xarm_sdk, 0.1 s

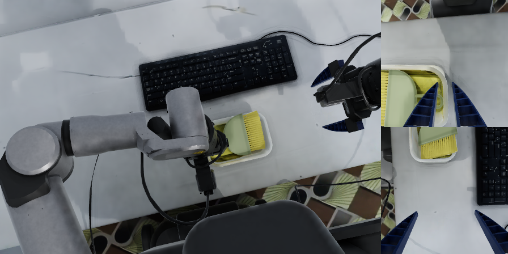R 285 -339 137, 1 34 -94, 100 -1 1, 101. L 239 -37 51, -17 -14 -98, 0 99 -14, 24. Camera 184 20 924, 15 -4 -99, -22 -97 0
right.set_servo_cartesian([285.0, -339.1, 136.9, 179.5, -20.1, 89.9])
right.set_gripper_position(841)
left.set_servo_cartesian([239.1, -37.4, 50.6, -171.7, -9.7, 178.5])
left.set_gripper_position(198)

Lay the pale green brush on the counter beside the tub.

right.set_servo_cartesian([283.9, -324.4, 136.0, 179.5, -19.6, 90.3])
right.set_gripper_position(846)
left.set_servo_cartesian([243.3, -33.7, 69.9, -171.8, -9.8, 178.6])
left.set_gripper_position(235)
